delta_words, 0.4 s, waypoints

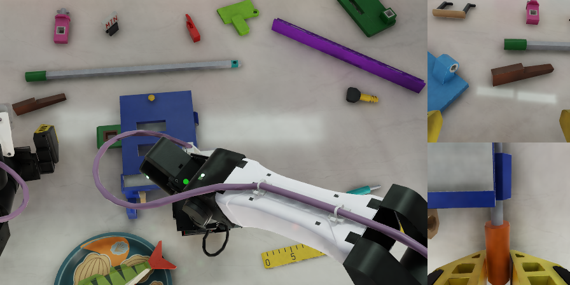R 17 838 239, -3 99 14, 99 1 11, 15. L -301 808 369, -10 48 87, 99 -2 13, 93. Camera 859, 4 91 41, 100 -4 0

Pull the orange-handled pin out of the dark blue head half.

R right 5 up 2 near 16 tipnear 4 ccw 1 tipright 1 close 3 L right 0
